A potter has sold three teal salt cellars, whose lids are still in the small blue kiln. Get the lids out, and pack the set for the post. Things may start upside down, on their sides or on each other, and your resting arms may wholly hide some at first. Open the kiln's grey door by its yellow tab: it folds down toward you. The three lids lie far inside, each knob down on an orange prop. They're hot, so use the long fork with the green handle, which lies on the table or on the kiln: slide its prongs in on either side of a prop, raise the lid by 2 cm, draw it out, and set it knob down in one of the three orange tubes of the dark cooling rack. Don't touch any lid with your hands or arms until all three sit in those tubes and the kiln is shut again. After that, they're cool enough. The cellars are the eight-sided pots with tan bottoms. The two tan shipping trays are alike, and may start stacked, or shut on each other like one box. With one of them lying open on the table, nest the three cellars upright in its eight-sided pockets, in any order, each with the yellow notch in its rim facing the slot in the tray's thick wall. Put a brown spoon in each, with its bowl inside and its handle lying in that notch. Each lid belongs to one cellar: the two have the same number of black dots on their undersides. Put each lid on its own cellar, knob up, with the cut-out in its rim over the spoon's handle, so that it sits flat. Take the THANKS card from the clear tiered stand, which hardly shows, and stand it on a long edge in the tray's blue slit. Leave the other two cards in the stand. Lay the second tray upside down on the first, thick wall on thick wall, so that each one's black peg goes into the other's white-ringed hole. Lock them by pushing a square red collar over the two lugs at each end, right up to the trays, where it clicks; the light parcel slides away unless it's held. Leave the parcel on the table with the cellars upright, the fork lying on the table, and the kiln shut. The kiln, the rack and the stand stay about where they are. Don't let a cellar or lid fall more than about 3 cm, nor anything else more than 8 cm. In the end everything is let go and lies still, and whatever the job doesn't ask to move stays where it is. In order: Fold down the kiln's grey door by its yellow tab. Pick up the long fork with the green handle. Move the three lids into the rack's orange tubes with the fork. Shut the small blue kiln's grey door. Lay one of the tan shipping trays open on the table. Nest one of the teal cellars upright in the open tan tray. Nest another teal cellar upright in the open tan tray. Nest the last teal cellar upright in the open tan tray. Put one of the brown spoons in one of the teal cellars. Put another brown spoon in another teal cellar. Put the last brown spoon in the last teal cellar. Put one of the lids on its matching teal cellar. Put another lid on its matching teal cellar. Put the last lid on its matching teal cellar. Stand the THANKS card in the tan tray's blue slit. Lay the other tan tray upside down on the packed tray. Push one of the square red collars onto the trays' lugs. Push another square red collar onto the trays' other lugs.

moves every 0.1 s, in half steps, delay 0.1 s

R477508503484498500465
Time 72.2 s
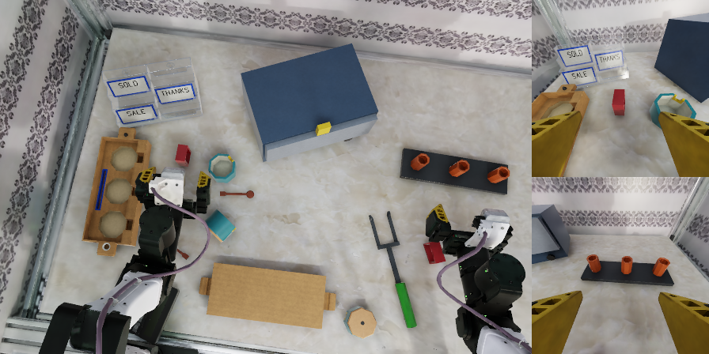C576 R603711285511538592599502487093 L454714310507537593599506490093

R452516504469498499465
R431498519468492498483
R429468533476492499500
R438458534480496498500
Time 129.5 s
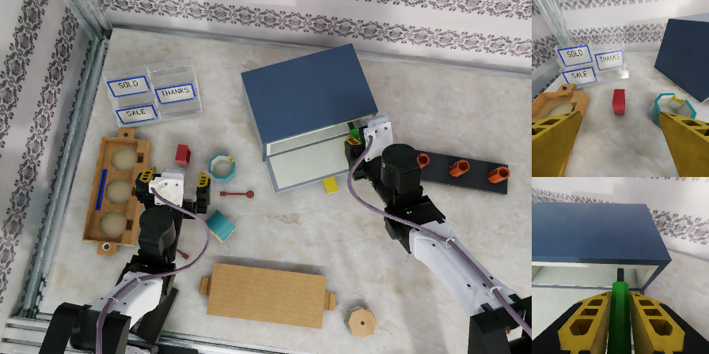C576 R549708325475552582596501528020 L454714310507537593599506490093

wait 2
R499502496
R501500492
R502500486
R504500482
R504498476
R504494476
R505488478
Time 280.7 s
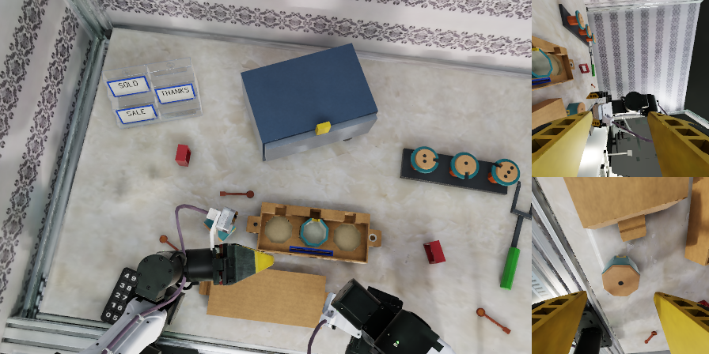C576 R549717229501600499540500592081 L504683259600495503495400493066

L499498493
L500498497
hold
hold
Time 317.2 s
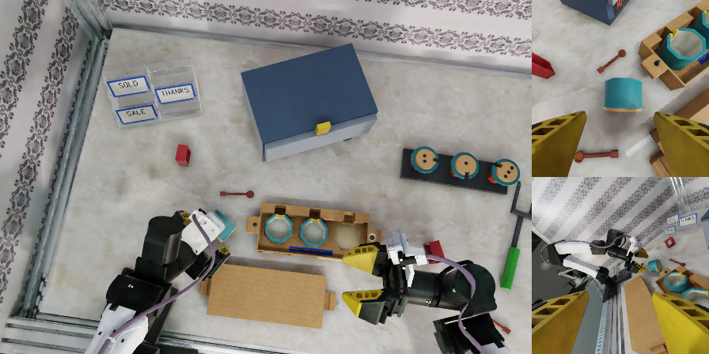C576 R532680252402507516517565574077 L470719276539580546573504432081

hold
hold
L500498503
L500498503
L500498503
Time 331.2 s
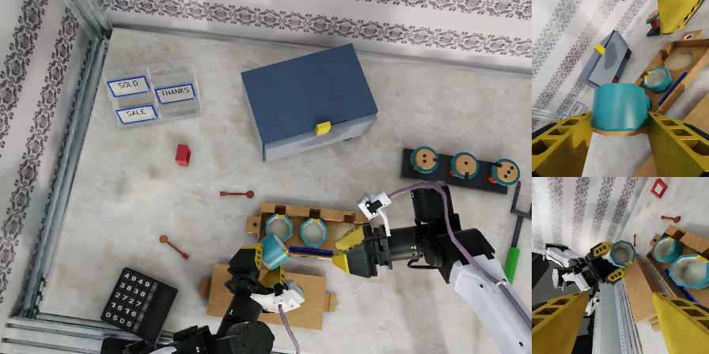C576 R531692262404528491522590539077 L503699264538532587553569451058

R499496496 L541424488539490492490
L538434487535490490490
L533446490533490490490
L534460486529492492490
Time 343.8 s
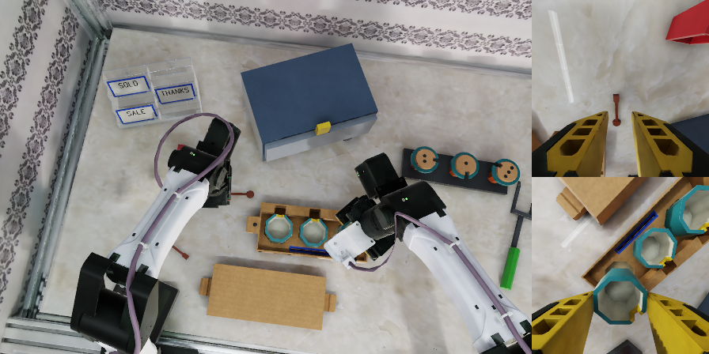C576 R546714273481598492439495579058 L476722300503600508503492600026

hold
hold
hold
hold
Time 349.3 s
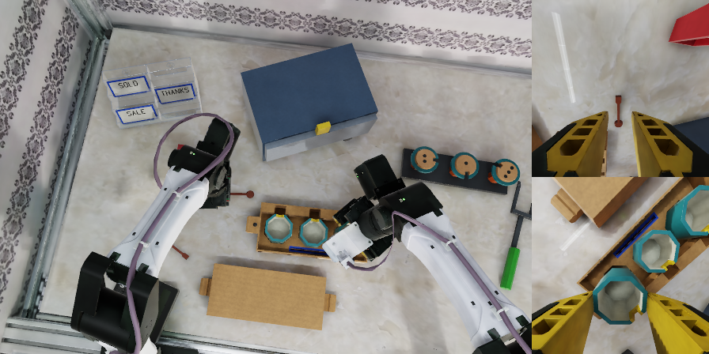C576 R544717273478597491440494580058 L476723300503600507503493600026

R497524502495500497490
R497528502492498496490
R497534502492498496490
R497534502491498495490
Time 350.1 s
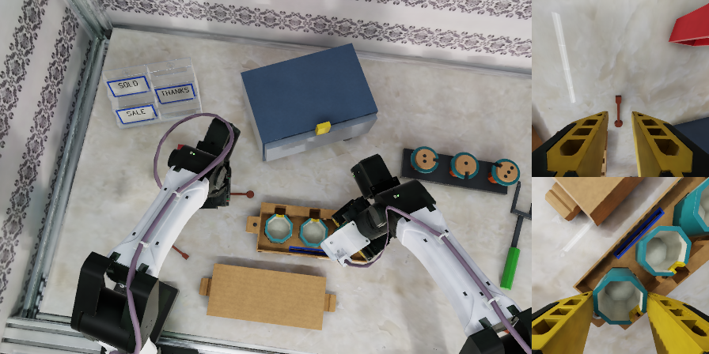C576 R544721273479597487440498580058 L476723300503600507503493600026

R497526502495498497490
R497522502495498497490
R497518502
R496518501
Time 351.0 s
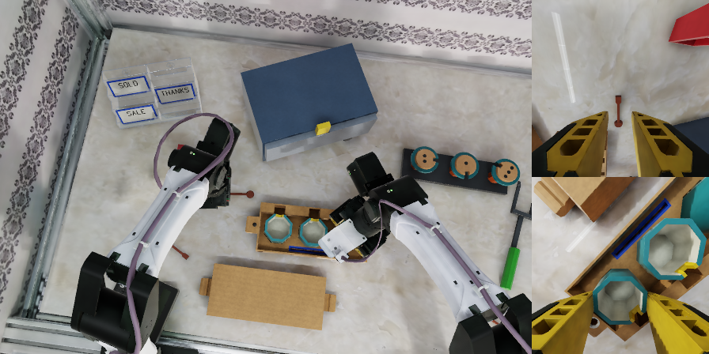C576 R544724274480597485440500580058 L476723300503600507503493600026

hold
hold
R502502499499500498514
R502502499500500500509
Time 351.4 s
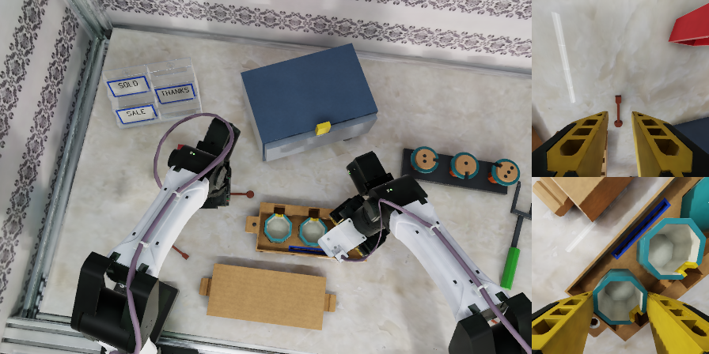C576 R544724274480597485440500580058 L476723300503600507503493600026

R502502499500500500507
hold
hold
hold
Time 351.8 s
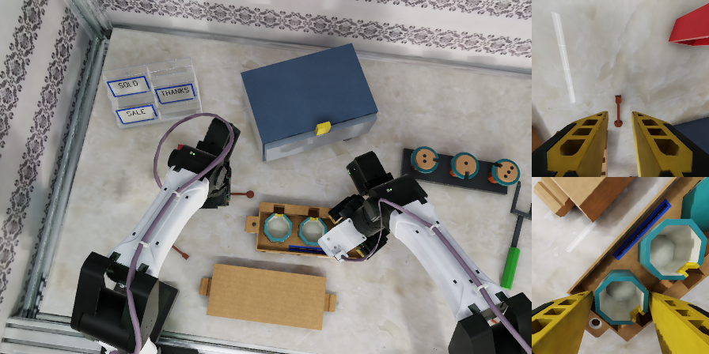C576 R544724274480597485440500580066 L476723300503600507503493600026

hold
R502492499503500500500 L506514501498500501500
R502482499506500501500 L510526503496500501500
R502468499510500503500 L510538503492500503500
R502456499512500503500 L510538500492500503500
R502448499514500504500 L509530498492500503500
R500442500517500505500 L509520498
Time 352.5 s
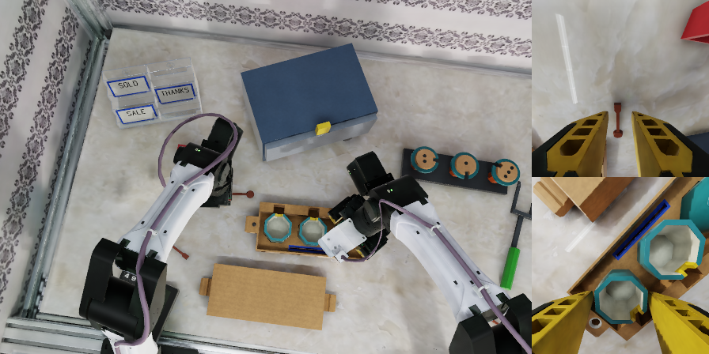C576 R544723274480597486440499580066 L476729300501600503503497600026

R502446499514500504500 L509514498
R502452496512500503500 L508514494496500501500
R502458496511500504500 L508514494
R503462495510500503500 L507518492494500502500
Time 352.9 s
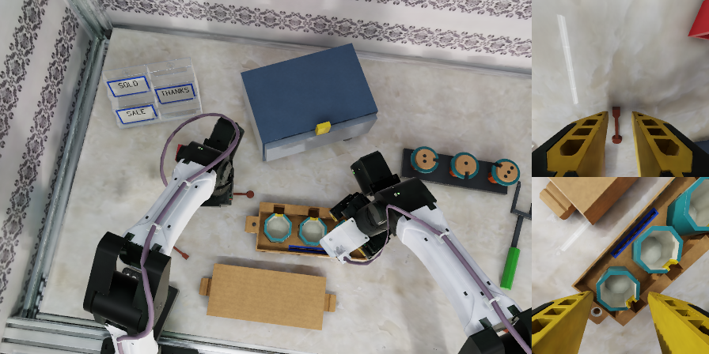C576 R544719275478597490440495580066 L476731301501600502503498600026

R503466495510500503500 L505518493494500502500
R503470495507500502500 L506514495
R503472495507500502500 L506510495
R502472496507500502500 L506504495
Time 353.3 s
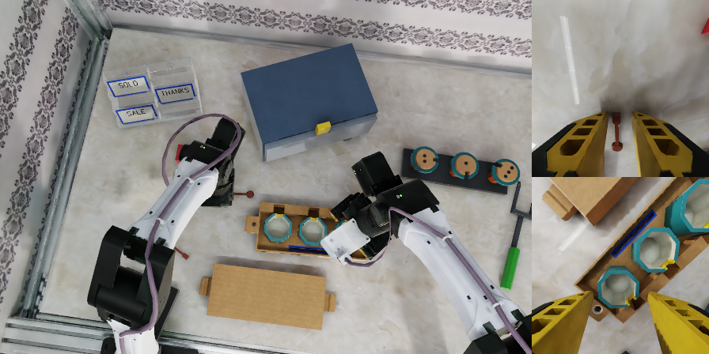C576 R544718275478597491440494580066 L476733301500600500503500600026

R502472496507500502500 L505504493
R502476499507500502500 L505504493
R502484499 L505504493
R502496496 L505504493
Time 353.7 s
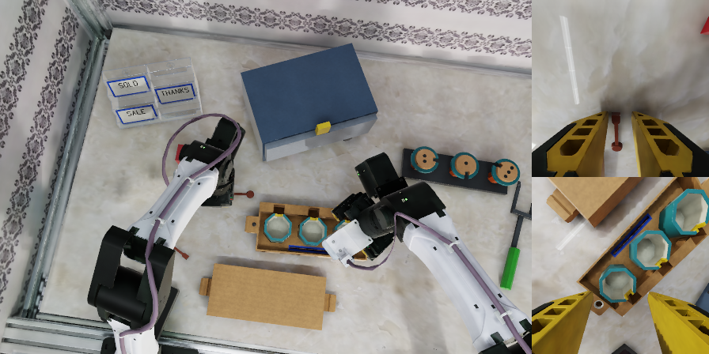C576 R544714274476597495441490580066 L476733301500600500504500600026

R502504496 L505504493
R502504499 L502504493
L501504494
L498504494
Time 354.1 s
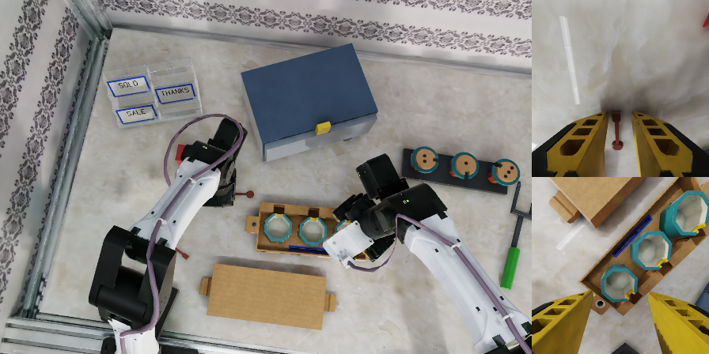C576 R544714274477597494441491580066 L477733301500600500504500600026

L498504494
L498504494
L499504496
L499504496
L499504496
L499504496
L499504496
L499504496497500502474
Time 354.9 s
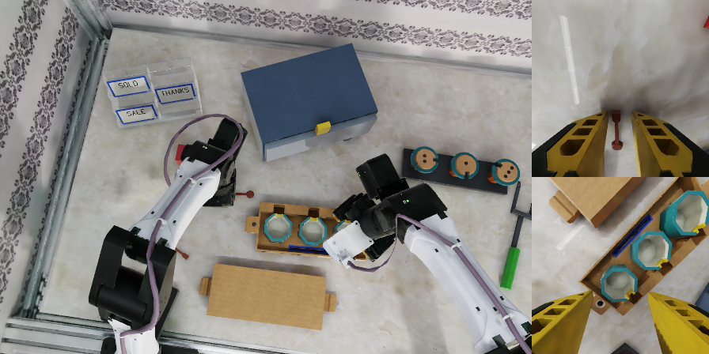C576 R544714274477597494441491580066 L477733301500600500504500600026

L499504496497500502474
L498498497498500501491
L498498497498500501492
L498498497498500501492
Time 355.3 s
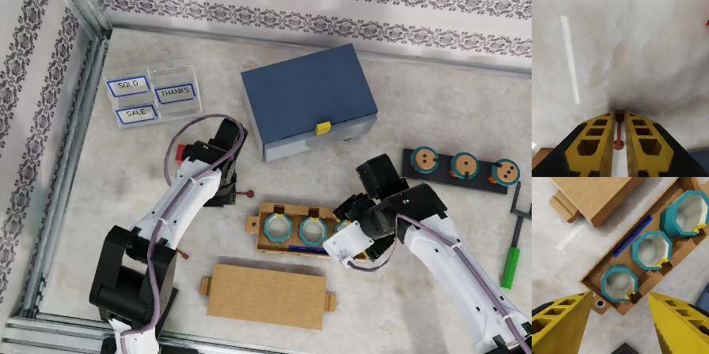C576 R544714274477597494441491580066 L478733300500600500503500600009

R512486493496516495460 L495486497500500500492
R526472485492532493460 L493474495502500499492
R535464480491546492480 L490452487504502499492
R538456477491556492500 L487428480506504501492
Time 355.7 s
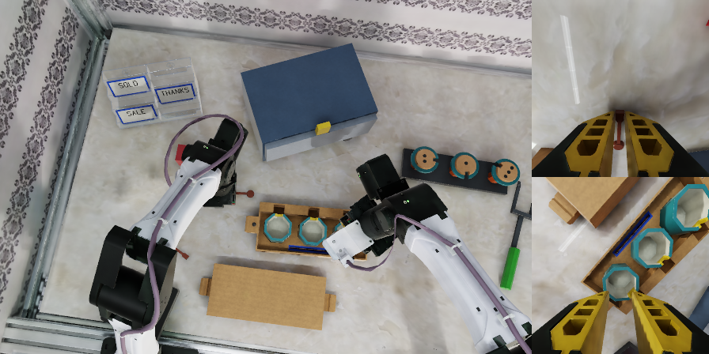C576 R546713273478597494448493585026 L477733300500600500503500600009

R538464477492556493500 L487398477507506502492
R536482474489552493500 L491374482508510504492
R533498474488548494500 L493364488511512504492
R533504471487548493500 L498362501518520506492
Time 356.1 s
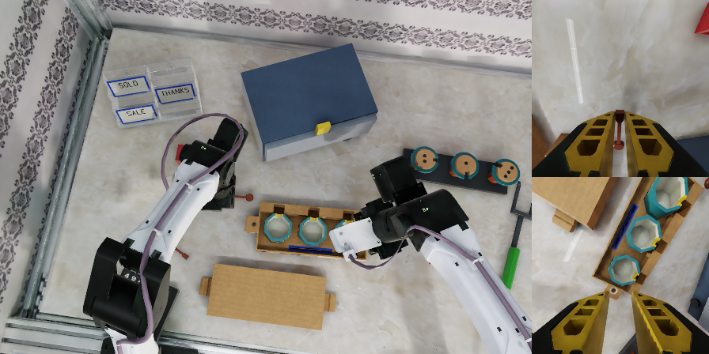C576 R550708272479598499469495595026 L478723297499600499505501600009

R536504471488550494500 L498362504522528508492
R533500474491544495500 L497376505523528510492
R534498476493548495500 L501392507530536512492
R536498474492554493500 L505406506534542514492
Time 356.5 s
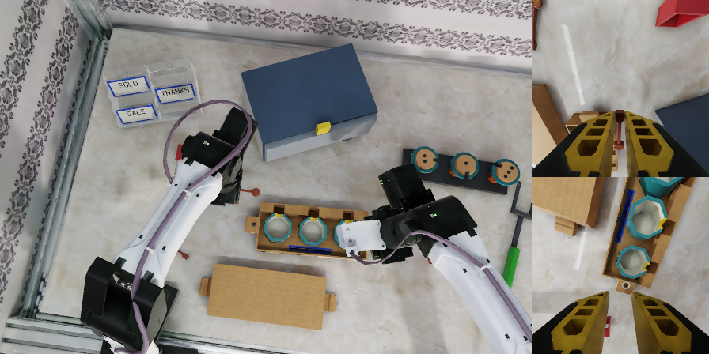C576 R554708269482598498490500599026 L482710298499600505517495598009

R537500473492560493500 L510412503538548516492
R540500476493562495500 L512414506541550516492
R540502476493564495500 L511416507542552518492
R541502478493564495500 L509422508542552518492
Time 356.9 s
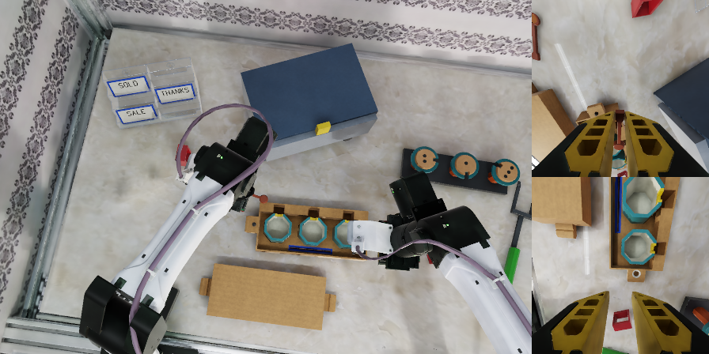C576 R559708265484599498517505598026 L487704296496599516540487591009

R538502480495564494500 L510426510542550518492
R538502480495564494500 L511426511542550518492
R538502480495564494500 L513424513544550516492
R538502480496564495500 L516422513545550515492
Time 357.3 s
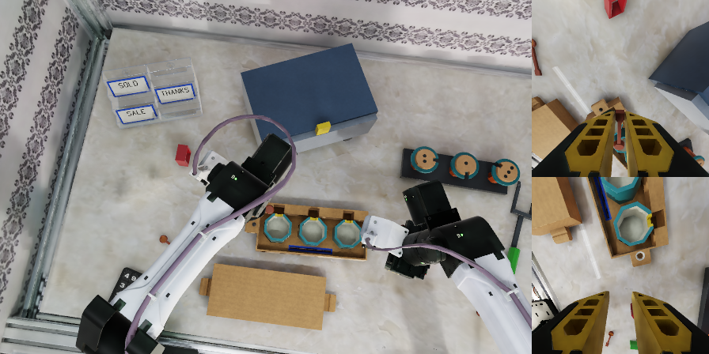C576 R564708262487599499545507589026 L492700293493596527563483576009

R538502477496564495500 L516420513545550515492
R540504476495564494500 L517418515546550512492
R538504477497564492500 L517418515546550512492
R540504476497564492500 L517416515546550512492
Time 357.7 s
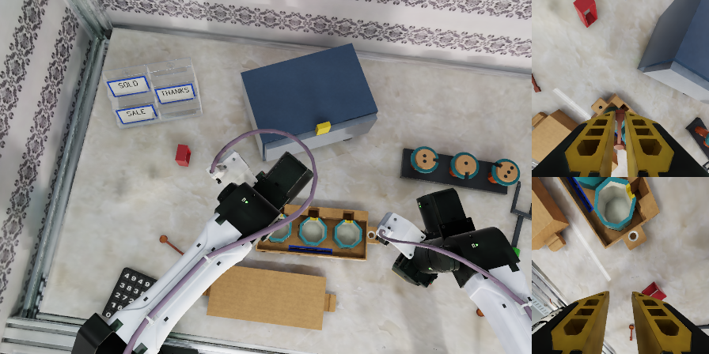C576 R570708259489599500570508571026 L497696291496592538581481555009

R539504475495564494500 L520416515546550512492
R540504476495564494500 L521414514546550512492
R541506475495562494500 L521414514547550511492
R540506471495562494500 L523412513547548511492
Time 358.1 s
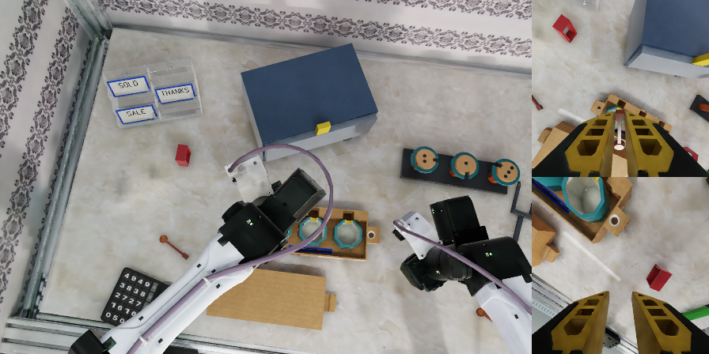C576 R575708256491600501587508548026 L502692289501588548594482530009

R539506469495562494500 L526408517549548507492
R538504470497562492500 L532404518552546505492
R539506469494562492500 L532434521551542500492
R541506468494562492500 L532462521550538496492
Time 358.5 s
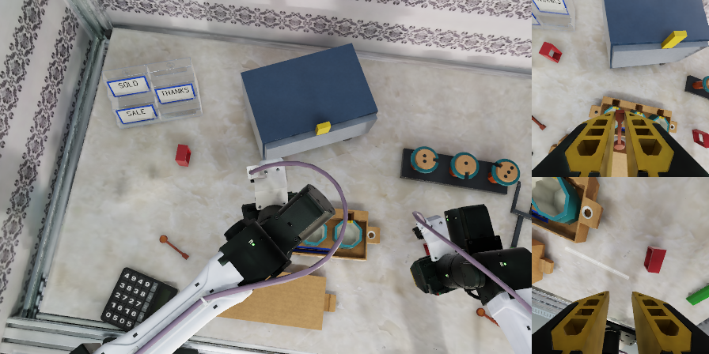C576 R580708253493600502598506521026 L507689288510582556599485504009

R539506469494556492500 L520494522542528495492
R535506470494550492500 L514504524536518494492
R529506472495544494500 L514496527533510490492
R523506474493534495500 L514472530533506487492
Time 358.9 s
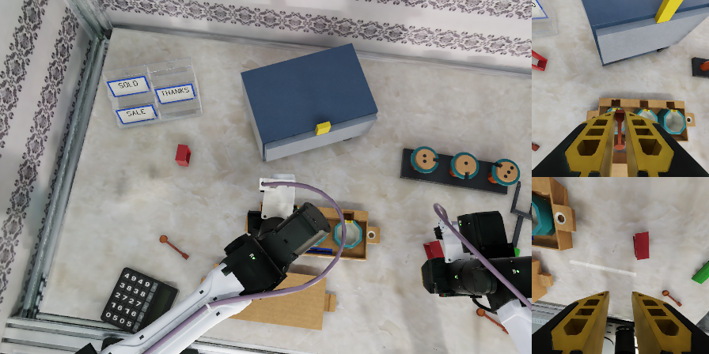C576 R584708251495600502600505497026 L508701286513580558599490490009

R523508474493532495500 L510468528527502489492
R523506474493532495500 L507470528524500491492
R525508473495532494500 L501476524520500497492
R522506473495528494500 L497484522517500499492
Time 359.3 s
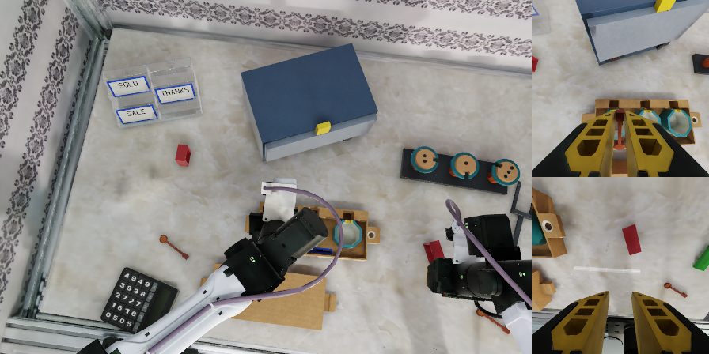C576 R586708250496600502598504483026 L509703286515579559599489488009

R519506475495522494500 L497484522517500499492
R518506478496520495500 L499486524517498499492
R520508477495520497500 L499484524516498500492
R521508475495520497500 L500484526516498500492
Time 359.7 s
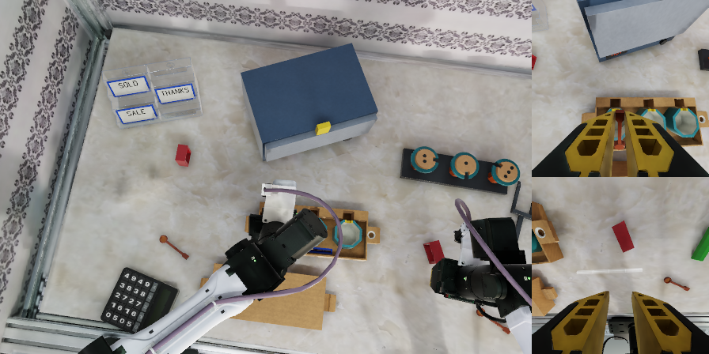C576 R588708248497600502596503474026 L508706285514580558599491488009

R520506477496520495500 L498484527516498500492
R519506475495520494500 L498482527516498500492
R515506478496516495500 L498476527517498499492
R512506480495512497500 L498472527519498498492
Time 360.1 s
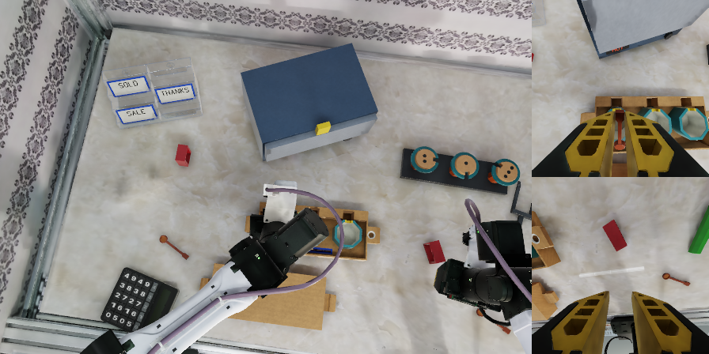C576 R590708247498600503594503467026 L508709285512582557599494488009

R509508480495508497500 L498468527519498498492
R508508481495506497500 L498468527519498498492
R508508481495504497500 L498466527519498498492
R509508483495504497500 L498466527518498496492
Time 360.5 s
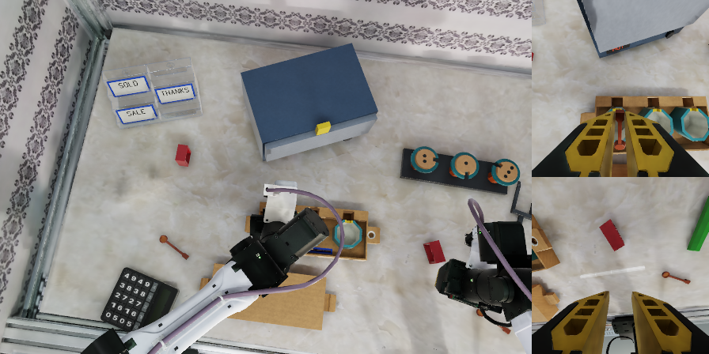C576 R590708247498600502594503465026 L508709286511581557599494488009

R509504485495504497500 L500468523516498495492
R505502491 L499472518513498494492
R502502496 L497478512509498495492
R500502497 L498482507505498496492
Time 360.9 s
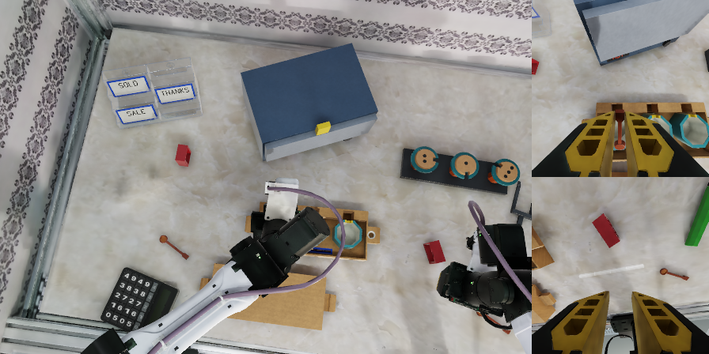C576 R591709245499600500593501463026 L509707288511578562599495488009

L497484502
L500488500
L500492500
hold
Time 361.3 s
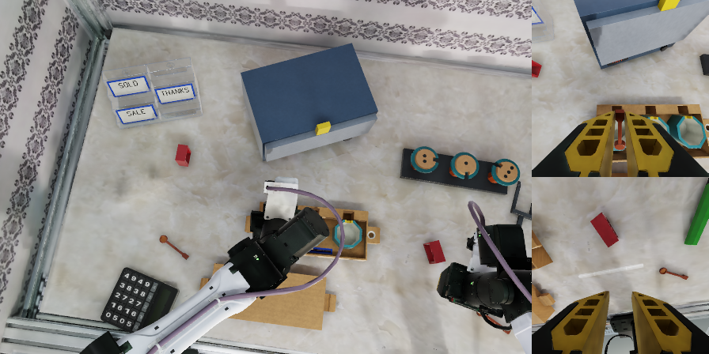C576 R591709245499600500593500463026 L509705288513577563599494488009

hold
R512500493502516499500
R523500484500534497500
R534500481499548496500
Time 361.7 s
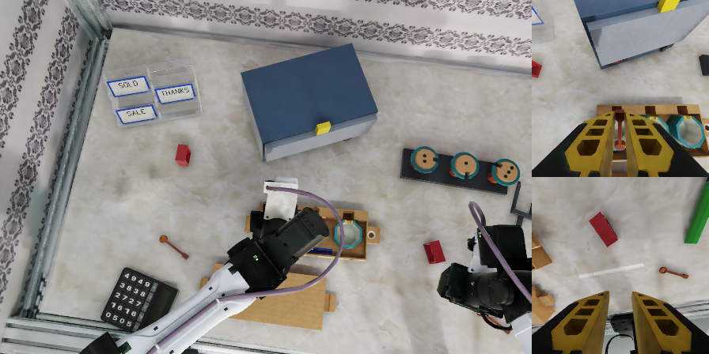C576 R592709244500600500591500458026 L509705288513577563599494488009

R534498481501554494500
R534500481498556494500
R532500480498558494500
R534500481499558493500
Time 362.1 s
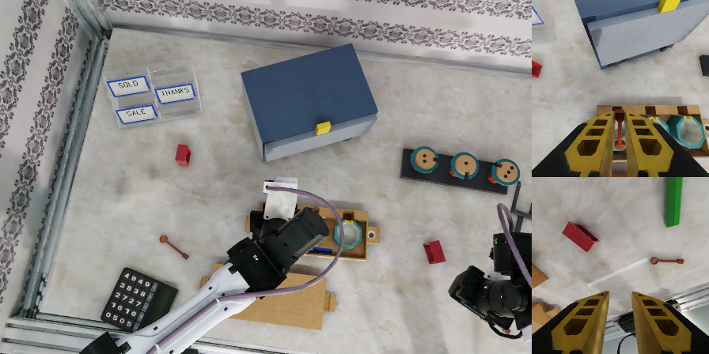C576 R598709241502600499576498435026 L509705288512577563599494488009

R534500478499558493500
R534500478501560494500
R534500478501560494500
R534500478499560493500
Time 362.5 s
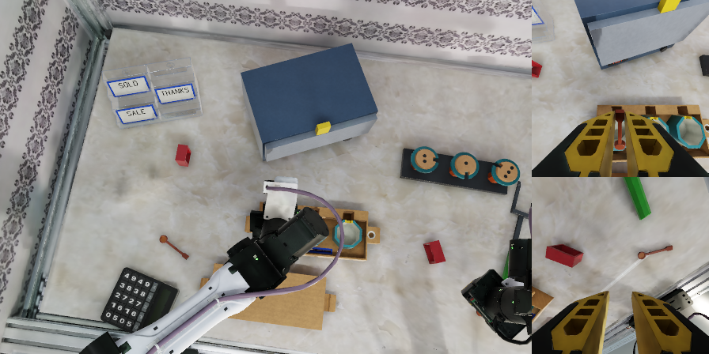C576 R603709238504600499553496415026 L509705288512577563599494488009

R534500478499558493500
R534500478499558493500
R535502477499558493500
R534500478499558493500
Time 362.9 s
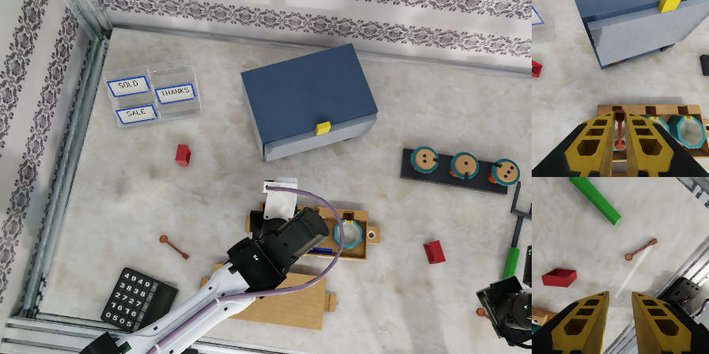C576 R608709235506600497526496403026 L508705288512577563599494488009

R534500478501558492500
R534500478501558492500
R535500480503558490500
R538500480503558490500
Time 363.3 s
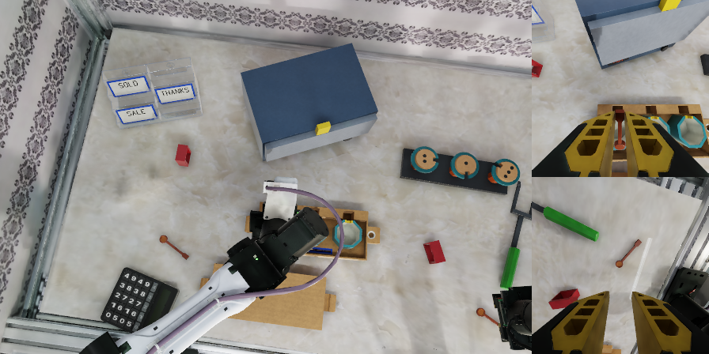C576 R613709231508600496496496400026 L508705288512577563599494488009

R538502480501558489500
R538502483501558489500
R540504486504558489500
R543514489506556488500
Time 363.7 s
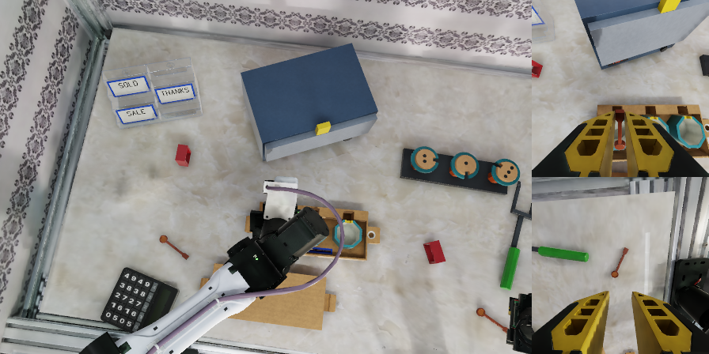C576 R618709228510599493467497406026 L509705288512577563599494488009

R548524493507556487500
R543536496507546487500
R540540502506536488500
R532540505505526491500
